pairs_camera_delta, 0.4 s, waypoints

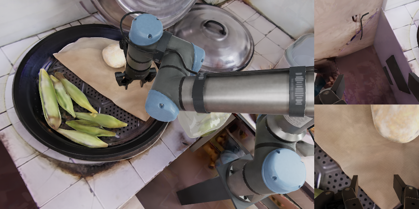R -87 -72 765, -20 34 92, 95 -17 27, 53. L -652 29 237, -31 -1 95, 92 -24 30, 88. Camera 756, 18 -46 -87

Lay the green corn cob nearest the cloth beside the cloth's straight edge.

R: position x=-40 y=+53 z=-24 rotation rx=+4.7 ry=-15.1 rz=-29.9 grip=+1
